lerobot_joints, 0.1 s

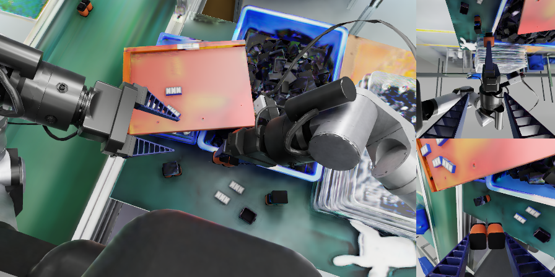R joints -71 -56 51 -112 -101 70 -33, 311 -3 222, -5 56 -83, 14 -82 -56, 55. L joints -26 49 22 -132 110 92 -69, 282 103 365, 14 -81 -57, 99 17 0, 57. Camera 143 -10 835, 30 10 -95, 30 -95 0
{"right_j1.pos": -70.9, "right_j2.pos": -56.3, "right_j3.pos": 50.7, "right_j4.pos": -111.8, "right_j5.pos": -100.6, "right_j6.pos": 70.0, "right_j7.pos": -33.4, "right_grip.pos": 53, "left_j1.pos": -26.4, "left_j2.pos": 49.3, "left_j3.pos": 22.0, "left_j4.pos": -131.9, "left_j5.pos": 109.7, "left_j6.pos": 92.0, "left_j7.pos": -68.7, "left_grip.pos": 55}

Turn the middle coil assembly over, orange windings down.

{"right_j1.pos": -70.5, "right_j2.pos": -56.4, "right_j3.pos": 50.1, "right_j4.pos": -111.1, "right_j5.pos": -101.1, "right_j6.pos": 69.8, "right_j7.pos": -34.1, "right_grip.pos": 41, "left_j1.pos": -26.4, "left_j2.pos": 49.3, "left_j3.pos": 22.0, "left_j4.pos": -131.9, "left_j5.pos": 109.7, "left_j6.pos": 92.0, "left_j7.pos": -68.7, "left_grip.pos": 55}
